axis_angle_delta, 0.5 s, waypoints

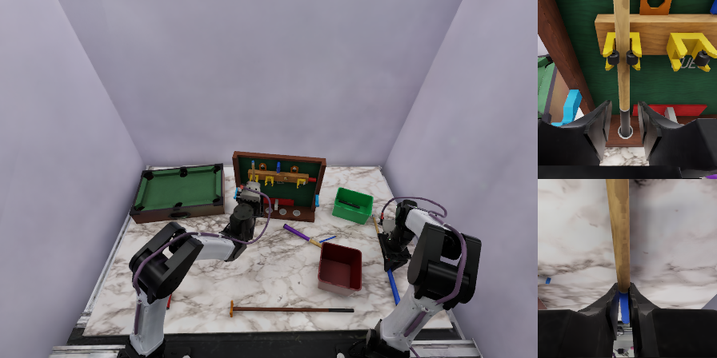R 255 -430 20, -1 0 -100, -5 -100 0, 14. L 483 35 138, 99 -13 0, -13 -99 0, 32. Camera -96 -5 840, 68 -2 -73, -2 -100 1

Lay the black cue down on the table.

right gripper: 0.0
left position: 1.4 -0.2 -0.3; rotation: 0.63 0.74 -0.24 0.9; gripper: 3.3
